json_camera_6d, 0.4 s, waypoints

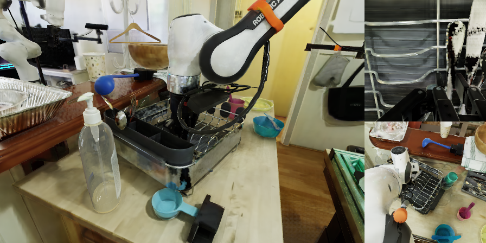R -3 66 588, -4 89 45, -67 31 -68, 20. Camera 380, 4 -90 -44
{"arm": {"position": [-0.003, 0.066, 0.588], "rotation": [0.744, 0.321, -0.585, -0.667, 0.311, -0.677], "gripper": 0.020}}

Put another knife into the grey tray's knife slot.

{"arm": {"position": [-0.002, 0.055, 0.582], "rotation": [0.741, 0.322, -0.589, -0.671, 0.312, -0.673], "gripper": 0.000}}
